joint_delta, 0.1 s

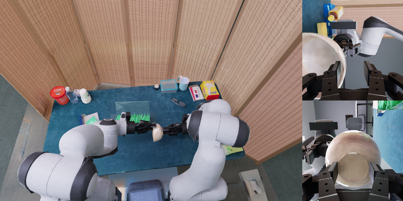R joints 0 16 -21 -145 66 77 -118, 345 -130 207, -11 99 -2, -2 -2 -100, 46. L joints -4 -15 -11 -162 -103 107 11, 338 -55 276, 10 -98 -18, 2 -18 98, 36. Camera -126 -22 1228, 57 -2 -82, -2 -100 2

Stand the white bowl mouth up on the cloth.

R500505503503511491495460 L499517495504492513512499
